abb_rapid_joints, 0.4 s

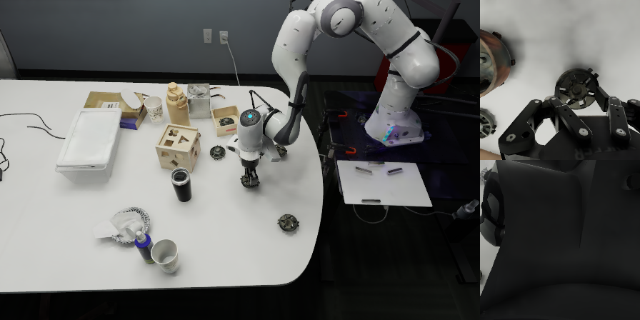R joints -6 52 20 -113 -45 156 30, 528 175 52, -2 -1 -100, -30 95 0, 59. Camera 533 977 1140, 3 -64 -77, -100 -4 0
MoveAbsJ [-6.1,51.8,19.6,-113.1,-45.1,155.9,30.5], vmax, fine, tool0;
g_MoveTo 58.6;

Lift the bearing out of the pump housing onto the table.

MoveAbsJ [-5.7,53.8,19.1,-110.5,-45.8,156.3,30.2], vmax, fine, tool0;
g_MoveTo 18.3;
